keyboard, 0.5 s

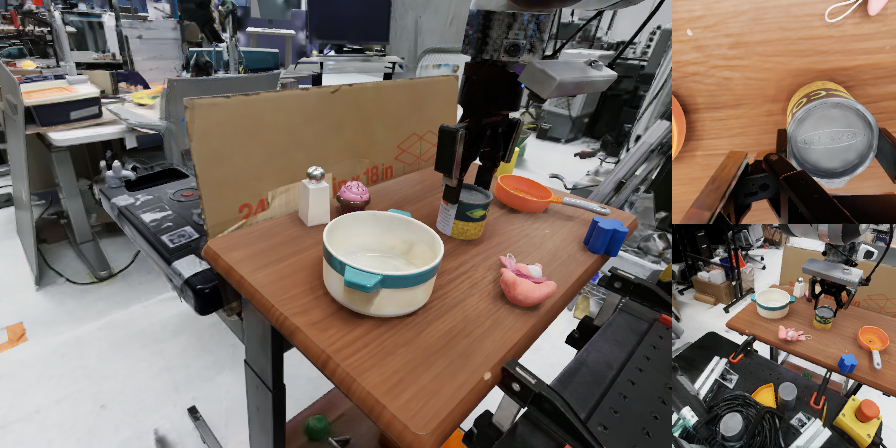R 193 206 488, 0 100 0, -80 0 -61, 65. Camera 264, 3 48 88, 100 -6 0

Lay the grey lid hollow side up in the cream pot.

> a3 r23 s7 x40
